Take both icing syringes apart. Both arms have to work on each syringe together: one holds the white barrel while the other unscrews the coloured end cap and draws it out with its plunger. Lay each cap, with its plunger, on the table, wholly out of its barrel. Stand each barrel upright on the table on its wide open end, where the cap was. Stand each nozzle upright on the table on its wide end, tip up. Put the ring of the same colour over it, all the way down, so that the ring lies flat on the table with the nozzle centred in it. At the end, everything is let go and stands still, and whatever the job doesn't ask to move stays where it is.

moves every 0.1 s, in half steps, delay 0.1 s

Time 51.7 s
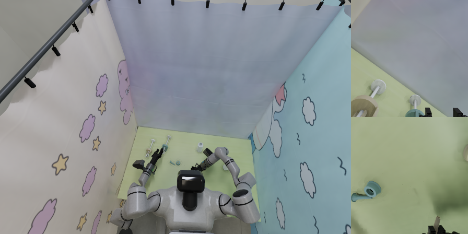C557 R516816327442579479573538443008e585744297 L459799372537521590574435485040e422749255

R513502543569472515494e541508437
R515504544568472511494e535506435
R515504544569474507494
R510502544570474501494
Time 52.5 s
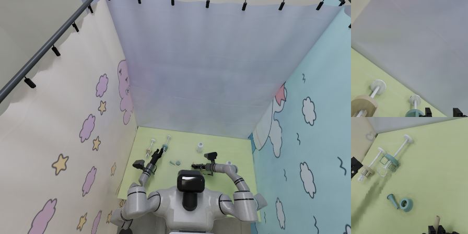C557 R520816347435569533575553540008e592749271 L459799372537521590574435485040e422749255

R508502540567484483494
R507508533555488482494e492502471
R505508526544494485494e489504480
R505506520534496489494
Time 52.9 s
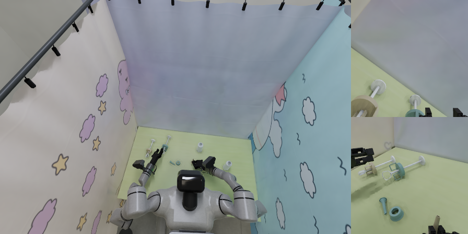C557 R521817354438557554572516567007e589750263 L459799372537521590574435485040e422749255

R503510511523498492494
R500516508514500496494
R498524506506502500494
R496520501
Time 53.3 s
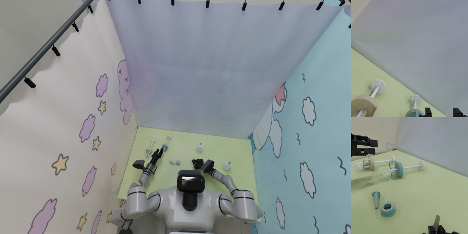C557 R522820357440552561571500570007e585752260 L459799372537521590574435485040e422749255

R494514500e496502507
R498506501e506498508
hold
hold
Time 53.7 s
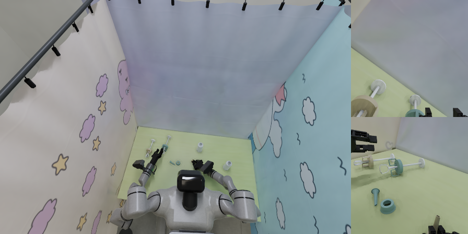C557 R522823357440551561572500570007e583752261 L459799372537521590574435485040e422749255

hold
hold
R500498500500500500515
R500498500500500500515
R500500500500500500512
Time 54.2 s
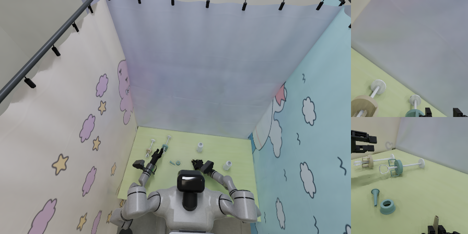C557 R522823357440551561572501570014e583752261 L459799372537521590574435485040e422749255

hold
hold
hold
R514482485500500500530
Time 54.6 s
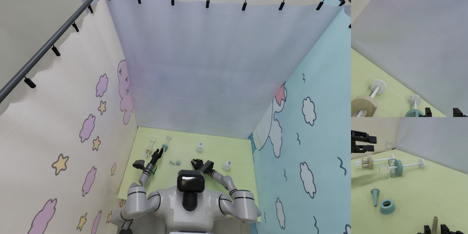C557 R522823357440551562572500570021e584752261 L459799372537521590574435485040e422749255

R526464472500500500530
R538470469494498492518
R537478471490498485500
R539482478489492472500
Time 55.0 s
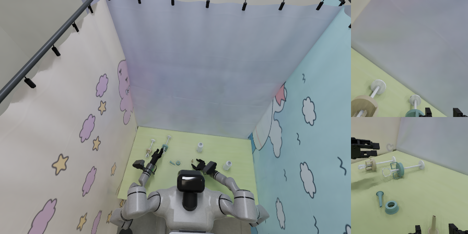C557 R525817352440554559572504569050e592748258 L459799372537521590574435485040e422749255

R539488480486488467500
R553490475478486459500
R561488467469486454500
R565484468468484452500
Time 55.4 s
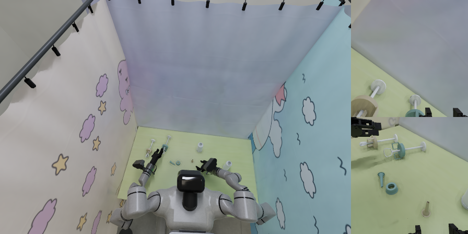C557 R534813346452575545567499574050e598744262 L459799372537521590574435485040e422749255

R567484467467482454500
R559488475468482458500e524456629
R549490480469484462500e508454629
R532492490478486473500
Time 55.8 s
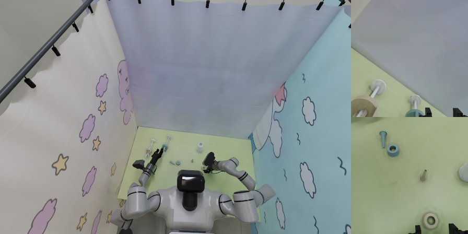C557 R547811339475595519558498581050e602739283 L459799372537521590574435485040e422749255

R516496496486490484500
R505500495492496492500
hold
hold
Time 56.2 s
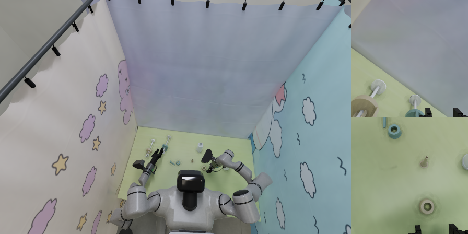C557 R551811338485598510553500585050e601735295 L459799372537521590574435485040e422749255

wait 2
R490516506
R480532511
R472544517
R467548520
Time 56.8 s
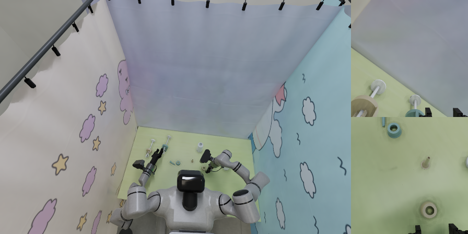C557 R548815339486599509554500584050e598737296 L459799372537521590574435485040e422749255

R472544517
R478536513
R488526507
R490518506
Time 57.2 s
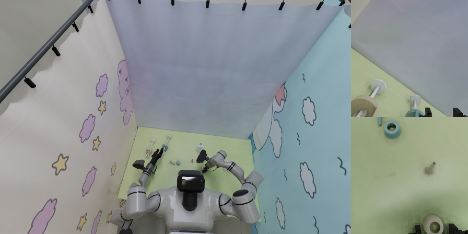C557 R544824342485599509554500584050e593740297 L459799372537521590574435485040e422749255

R495508503
R498502501
hold
hold
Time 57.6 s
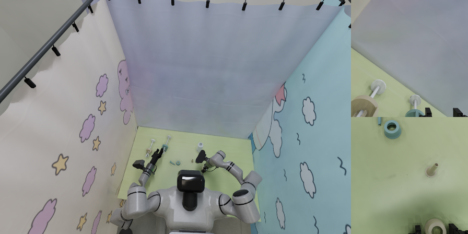C557 R543826343485598509554500584050e592741297 L459799372537521590574435485040e422749255

R501500502500500500471
R501500502500500500471
R499500502500500500481
R499500502500500500492
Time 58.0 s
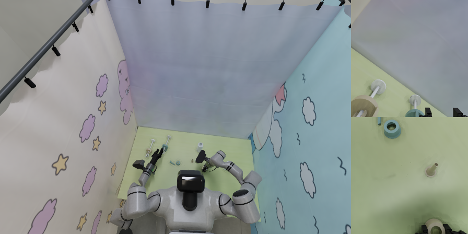C557 R543826343485599509553500585029e592740298 L459799372537521590574435485040e422749255

R500500500500500500492
R500500500500500500492
R500480500
R500460500
R478448521500486500490
R458444538501472498490
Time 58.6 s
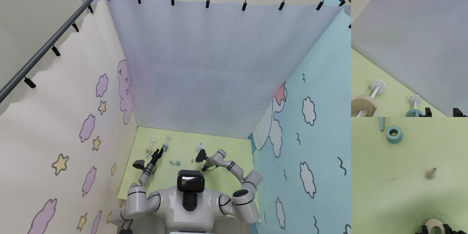C557 R542820343485598508552501586029e591739300 L459799372537521590574435485040e422749255

R442452550502470501490
R441466548500472500490
R453478535500480500490
R464484523500486500490
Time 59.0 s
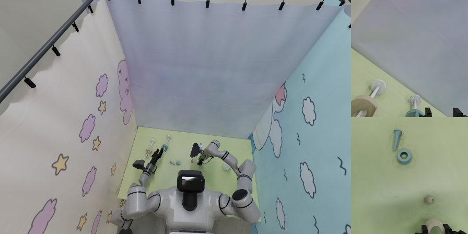C557 R532812353484599506534500594029e584733312 L459799372537521590574435485040e422749255

R485494510
R493496502
hold
hold
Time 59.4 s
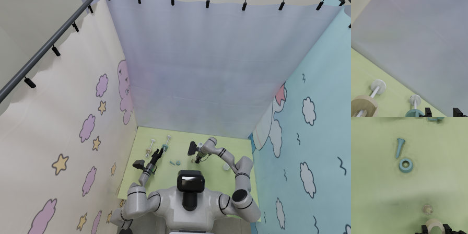C557 R528811355484599505529500596029e580731316 L459799372537521590574435485040e422749255

R484500504
R466500509
R462498510
R468498510
R484506506
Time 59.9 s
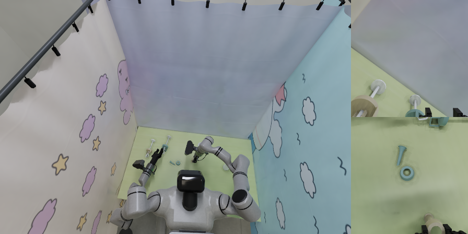C557 R523811356484599504529500596029e576730317 L459799372537521590574435485040e422749255

R493512502
R502526501
R502536499
R501542498
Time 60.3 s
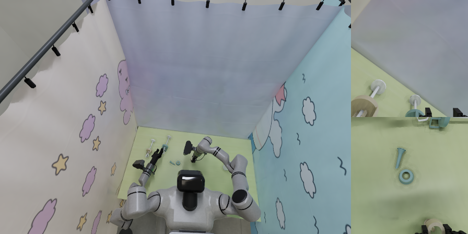C557 R521814357484599505529500596029e574731317 L459799372537521590574435485040e422749255

R501544498
R501540498
R501536498
R499526498e502498501
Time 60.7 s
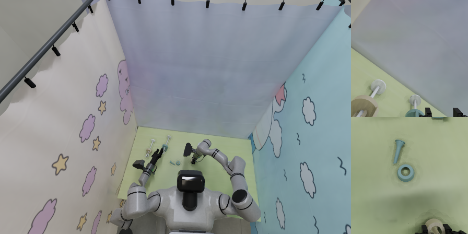C557 R521822357484599505529500596029e572733316 L459799372537521590574435485040e422749255

R501518498e505494504
R501506504
hold
hold
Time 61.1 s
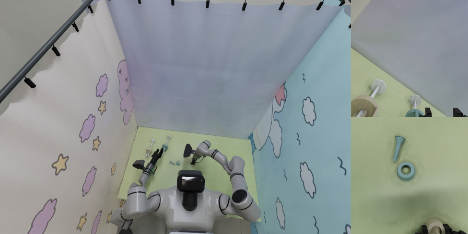C557 R521825357484599505530500596029e572733316 L459799372537521590574435485040e422749255

hold
hold
R502500501500502500522
R502500501500502500522
R500500500500502500516
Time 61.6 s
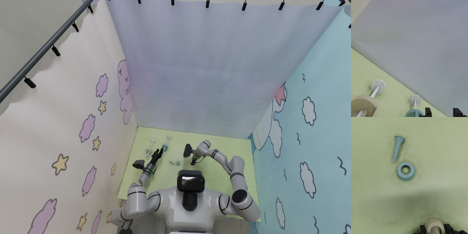C557 R521825357484599505530500595041e572733316 L459799372537521590574435485040e422749255

hold
hold
hold
R502480499
R504458499
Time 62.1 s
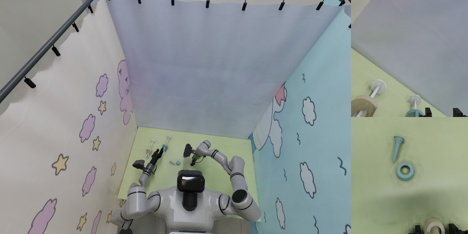C557 R521825357484599505530500595050e572733316 L459799372537521590574435485040e422749255

R492440498502496507500
R480430497503490513500
R445462489503482526500
R415494485505476535500
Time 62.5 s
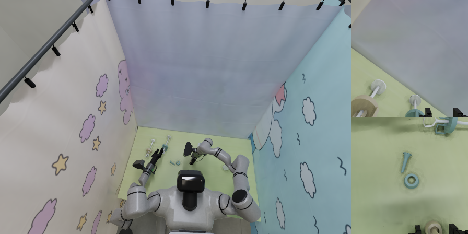C557 R517813356476597505524501597050e576731316 L459799372537521590574435485040e422749255

R408512479503480534500
R419518486504484530500
R443516490504488522500
R458510493502494515500e497506495
